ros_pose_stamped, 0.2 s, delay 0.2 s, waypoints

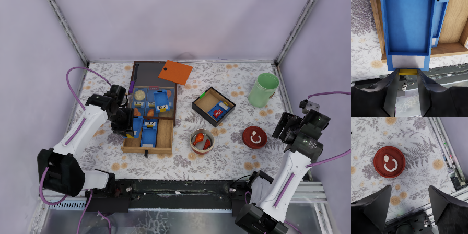R 175 -410 216, 63 -29 -71, -42 -91 0, 64. L 209 219 148, 17 -18 -97, -1 -98 18, 30. Camera -174 -3 966, 49 3 -87, 1 -100 -2
right_pose: {position: {x: 0.1752, y: -0.4096, z: 0.2160}, orientation: {x: 0.904, y: -0.200, z: 0.369, w: 0.081}}
right_gripper: {position: 0.0638}
left_pose: {position: {x: 0.2094, y: 0.2194, z: 0.1479}, orientation: {x: 0.992, y: 0.003, z: 0.086, w: 0.091}}
left_gripper: {position: 0.0296}

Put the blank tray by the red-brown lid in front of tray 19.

right_pose: {position: {x: 0.1759, y: -0.4091, z: 0.2160}, orientation: {x: 0.904, y: -0.197, z: 0.371, w: 0.082}}
right_gripper: {position: 0.0642}
left_pose: {position: {x: 0.2041, y: 0.2254, z: 0.1299}, orientation: {x: 0.997, y: 0.015, z: 0.032, w: 0.069}}
left_gripper: {position: 0.0000}
